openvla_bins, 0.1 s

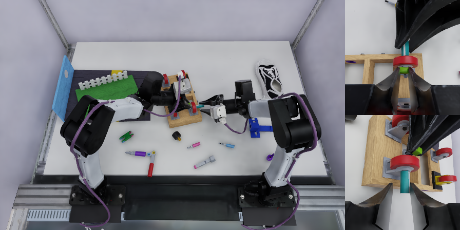R 124 -33 1030, -94 9 32, -18 -95 -27, 28. L 62 -44 1000, 92 -1 39, 21 85 -48, 14. Camera 955, -2 -48 -88

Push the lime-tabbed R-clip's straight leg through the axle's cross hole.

128 128 128 128 128 128 84 128 128 128 128 128 128 0
